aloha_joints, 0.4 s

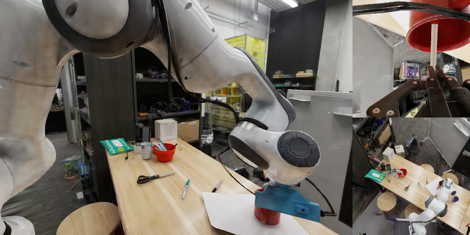R joints -59 26 21 -112 77 150 -118, 591 -391 127, 76 13 -64, -16 99 1, 6. Camera -38 -409 460, 82 54 -19, 55 -84 0
[-1.033, 0.461, 0.370, -1.960, 1.342, 2.619, -2.056, 0.07]

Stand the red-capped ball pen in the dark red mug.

[-1.031, 0.505, 0.376, -1.924, 1.366, 2.633, -2.097, 0.00]
